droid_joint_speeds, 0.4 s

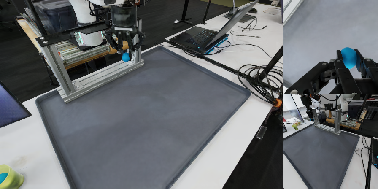R joints -15 6 5 -125 -4 134 39, 547 -104 220, 1 -3 -100, 72 69 -1, 26. Camera 920 -361 487, -52 47 -72, 66 75 1

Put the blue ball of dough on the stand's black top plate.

[-0.02, -0.52, -0.10, -0.29, 0.05, -0.23, -0.07, 1.00]
